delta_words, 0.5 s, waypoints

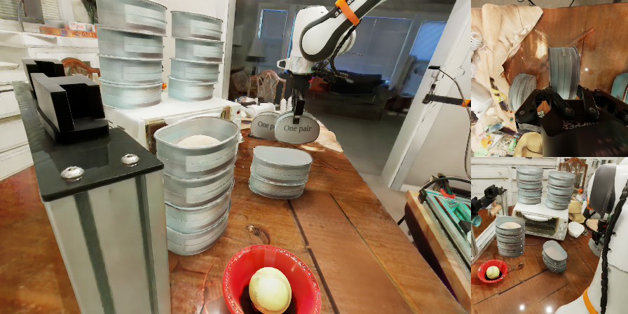R 246 218 827, 11 99 11, -9 12 -99, 56. Camera 363, 4 44 90, 100 -10 0

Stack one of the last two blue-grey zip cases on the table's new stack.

R left 15 up 24 near 54 tipaway 9 ccw 1 tipright 2 close 40
